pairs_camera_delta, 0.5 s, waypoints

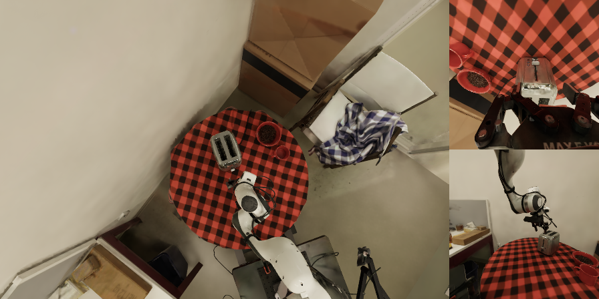R 70 151 1288, -10 -21 97, -93 36 -1, 81. Camera 1544, 0 -10 -99

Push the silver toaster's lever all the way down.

position x=+2 y=+12 z=-5 rotation rx=-1.0 ry=-0.4 rz=+0.6 grip=+7
